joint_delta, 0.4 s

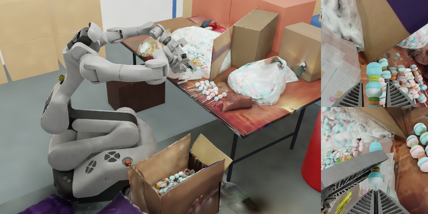R joints 48 -31 -105 -118 156 16 -40, 557 194 705, 50 58 -64, 11 -78 -61, 2. L joints 21 71 20 -114 -144 33 51, 621 208 700, 65 -37 -66, 11 -81 57, 38. Camera 165 -1605 1674, 11 82 -56, 99 -13 0

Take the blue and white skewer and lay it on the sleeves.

R500500500500500500500499 L498503500502501500492487
